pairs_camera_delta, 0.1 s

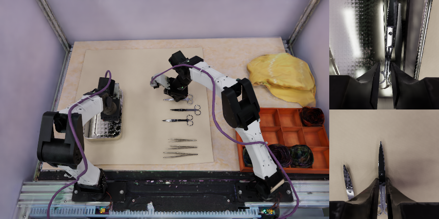R 53 -51 1098, -40 45 80, 0 -87 49, 10. L -218 43 1054, 3 16 99, 100 -2 -2, 15. Camera 960, -3 -48 -88

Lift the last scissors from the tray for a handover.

R: position x=+1 y=-1 z=-4 rotation rx=+0.1 ry=+0.0 rz=+0.0 grip=+15 | L: position x=+0 y=+1 z=+0 rotation rx=-0.1 ry=+0.2 rz=-0.1 grip=-15
